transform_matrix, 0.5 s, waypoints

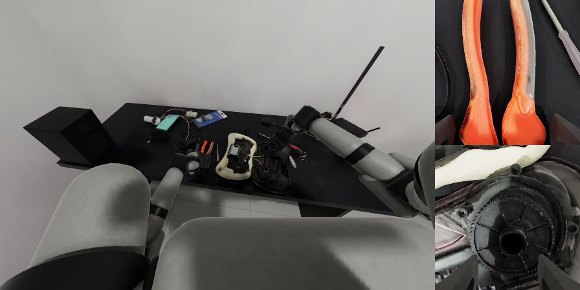R 543 -195 95, 19 27 -94, 79 -62 -2, 41. L 539 139 19, 68 -23 -69, -31 -95 0, 67. Base. Camera 64 59 591, 70 0 -71, 0 -100 0
right matrix: 0.589 0.786 0.188 0.543 0.738 -0.618 0.271 -0.195 0.329 -0.021 -0.944 0.095; gripper: 0.041
left matrix: 0.660 -0.311 0.684 0.539 -0.214 -0.950 -0.226 0.139 0.720 0.003 -0.694 0.019; gripper: 0.067
base: 0.000 0.000 0.000

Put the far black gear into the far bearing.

right matrix: 0.583 0.786 0.204 0.554 0.739 -0.618 0.268 -0.189 0.337 -0.005 -0.942 0.085; gripper: 0.042
left matrix: 0.661 -0.299 0.688 0.530 -0.208 -0.954 -0.214 0.145 0.721 -0.002 -0.693 0.068; gripper: 0.068
